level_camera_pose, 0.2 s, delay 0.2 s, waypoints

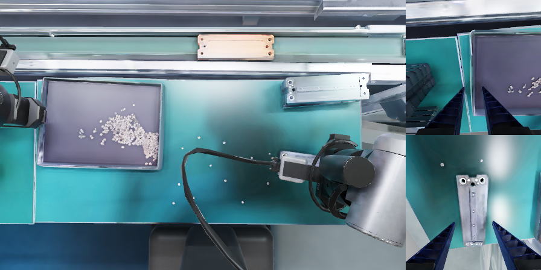R 237 669 -41, 0 100 1, 14 -1 99, 72. L -357 664 60, 0 100 1, 100 0 -4, 34. Camera 704, -1 100 4, 100 1 0
R559667240500600501514499599072 L411666265500600501600500496034

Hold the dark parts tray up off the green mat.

R560670239500600500515500599071 L411668265500600500600500496034
